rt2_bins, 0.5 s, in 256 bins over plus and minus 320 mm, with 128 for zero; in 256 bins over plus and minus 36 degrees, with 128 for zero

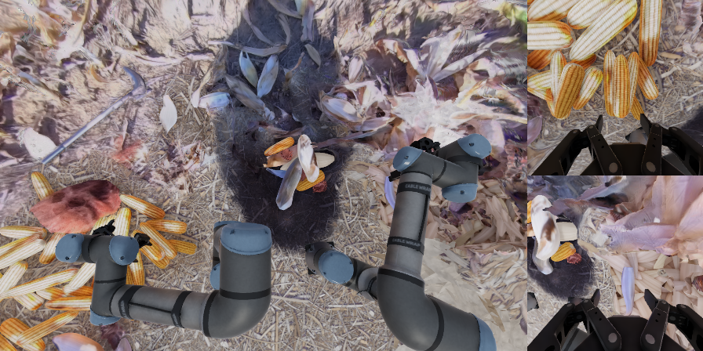R 317 -504 224, -14 13 -98, 0 -99 -14, 87. L 117 528 160, -19 -20 -96, 73 -68 0, 75. Camera 214 93 1144, 17 -6 -98, -8 -100 4

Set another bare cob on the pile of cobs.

0 128 128 128 128 128 128 0 128 128 130 128 128 128 35
